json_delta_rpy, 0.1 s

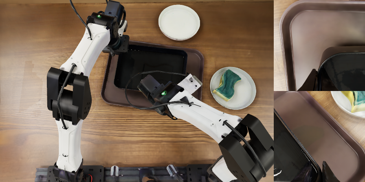R 291 -139 95, 47 -48 -74, -76 -64 -7, 13. L 468 93 91, 17 -15 -97, -18 -98 12, 5. Camera 29 29 904, 31 0 -95, -1 -100 0

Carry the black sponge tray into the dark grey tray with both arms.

{"right": {"position": {"x": -0.4, "y": -0.2, "z": -0.7}, "grip": 0.00}, "left": {"position": {"x": 0.1, "y": -0.3, "z": -1.0}, "rotation": {"roll": 0.0, "pitch": 0.2, "yaw": -0.1}, "grip": 0.00}}
